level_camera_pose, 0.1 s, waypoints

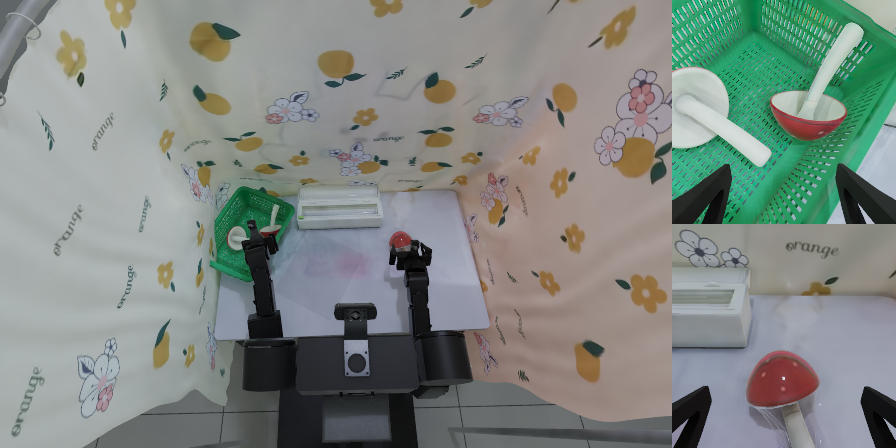R 262 1213 574, -3 37 93, 100 -1 3, 99. L -274 1213 596, -12 71 69, 97 -8 24, 70. Camera 1345, 0 88 48, 100 0 0
R565803394497537593600499503099 L432803399488571569597492524070

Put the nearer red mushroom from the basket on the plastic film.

L429803400484572568592485537067
